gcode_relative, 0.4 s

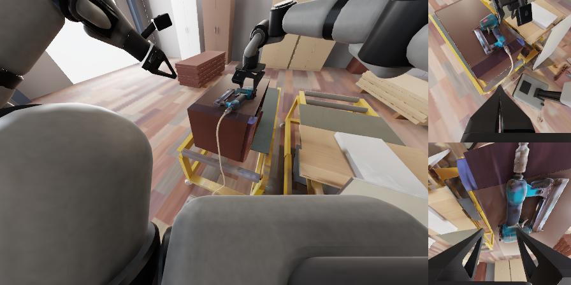R 621 -89 443, 17 -12 -98, 60 80 1, 61. L 500 201 537, 32 -59 -74, -88 -47 -1, 0. Base. Camera 60 60 667, 69 2 -72, 0 -100 -2

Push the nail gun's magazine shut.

T1 G91 G1 X0.0 Y0.0 Z0.0 A0.0 B0.0 C0.0 S62.4
M100 (base) -15.1 3.3 -2.2
